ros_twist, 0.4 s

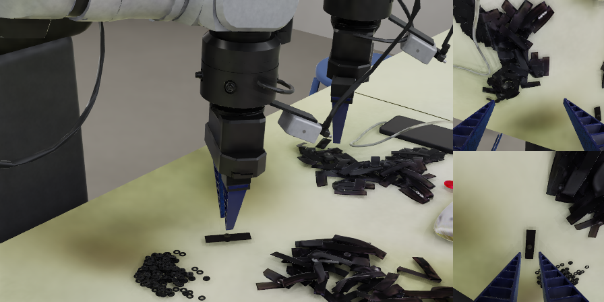R 301 53 35, 0 0 -100, 82 -58 0, 28. L 314 276 94, 0 0 -100, 49 -87 0, 103. Camera 829 -537 525, -60 66 -45, 74 67 0

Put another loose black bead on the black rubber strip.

right_twist: {linear: {x: -0.008, y: -0.030, z: 0.089}, angular: {x: 0.00, y: -0.01, z: 0.02}}
right_gripper: {position: 0.100}
left_twist: {linear: {x: 0.000, y: 0.000, z: 0.000}, angular: {x: 0.00, y: 0.00, z: 0.00}}
left_gripper: {position: 0.103}
